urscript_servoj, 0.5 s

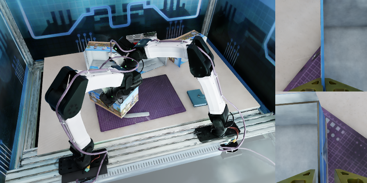R joints 48 119 101 -41 -3 9, 344 87 126, 30 42 -86, 66 -74 -14, 18. L joints -54 89 59 -64 -41 -97, 230 175 114, 49 44 -75, 66 -75 0, 2. Camera -438 176 856, 67 -16 -73, -24 -97 -1
servoj([0.8303, 2.0692, 1.7614, -0.7201, -0.0594, 0.1536]) # right
rq_move(206) # right
servoj([-0.9401, 1.5447, 1.0265, -1.1239, -0.7114, -1.6955]) # left
rq_move(250) # left

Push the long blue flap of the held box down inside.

servoj([0.8335, 2.0741, 1.7353, -0.6797, -0.0611, 0.1576]) # right
rq_move(249) # right
servoj([-0.9414, 1.5422, 1.0301, -1.1256, -0.7203, -1.7018]) # left
rq_move(255) # left
